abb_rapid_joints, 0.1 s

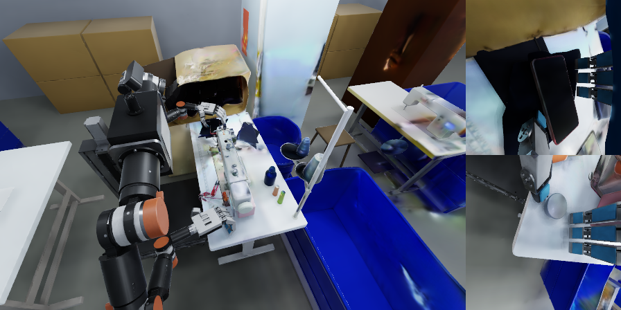R joints 94 -43 0 109 -91 -73 -73, 243 -346 15, 7 -12 -99, -95 29 -11, 60, tips -99 -57 141, -114 -133 143, -86 -147 140, -59 -164 137. L joints -60 -79 -129 111 -112 -56 -92, 374 442 42, 5 -2 -100, 99 11 5, 88, tips -102 51 143, -126 157 144, -96 171 143, -65 182 139. Camera 230 -777 1038, 16 65 -74, 97 -24 0
T_ROB_R: MoveAbsJ [94.0,-42.6,0.4,108.6,-90.5,-72.6,-73.4], vmax, fine, tool0;
T_ROB_R: g_MoveTo 60.3;
T_ROB_R: Set_thumb [-99.0,-56.6,141.4];
T_ROB_R: Set_index [-114.2,-133.1,143.3];
T_ROB_R: Set_middle [-85.8,-147.3,139.6];
T_ROB_R: Set_ring [-59.2,-164.1,136.7];
T_ROB_L: MoveAbsJ [-60.0,-79.2,-129.5,110.8,-111.5,-55.8,-92.2], vmax, fine, tool0;
T_ROB_L: g_MoveTo 88.0;
T_ROB_L: Set_thumb [-102.2,51.0,142.7];
T_ROB_L: Set_index [-125.8,157.2,143.9];
T_ROB_L: Set_middle [-96.2,171.1,142.5];
T_ROB_L: Set_ring [-65.5,182.5,139.5];

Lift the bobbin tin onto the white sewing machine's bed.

T_ROB_R: MoveAbsJ [94.0,-42.5,0.5,109.2,-90.2,-72.3,-74.0], vmax, fine, tool0;
T_ROB_R: g_MoveTo 62.4;
T_ROB_R: Set_thumb [-99.5,-56.6,141.4];
T_ROB_R: Set_index [-114.5,-133.7,143.4];
T_ROB_R: Set_middle [-85.7,-147.2,139.6];
T_ROB_R: Set_ring [-59.1,-164.0,136.6];
T_ROB_L: g_MoveTo 90.5;
T_ROB_L: Set_thumb [-102.1,51.3,142.6];
T_ROB_L: Set_index [-125.8,157.1,143.9];
T_ROB_L: Set_middle [-96.1,171.0,142.5];
T_ROB_L: Set_ring [-65.4,182.3,139.5];
